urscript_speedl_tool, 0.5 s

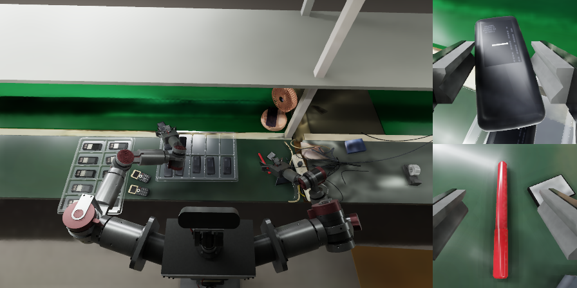R 308 1268 621, -26 72 65, 92 -1 38, 61. L -292 1240 822, -39 57 72, 91 13 38, 49. Camera 1319, 1 87 50, 100 -2 0

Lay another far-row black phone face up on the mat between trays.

speedl(in_tool([0.000, 0.000, 0.000, 0.00, 0.00, 0.00]), a=5) # right
rq_move(62) # right
speedl(in_tool([0.028, -0.192, 0.066, 0.43, -0.09, -0.11]), a=5) # left
rq_move(122) # left
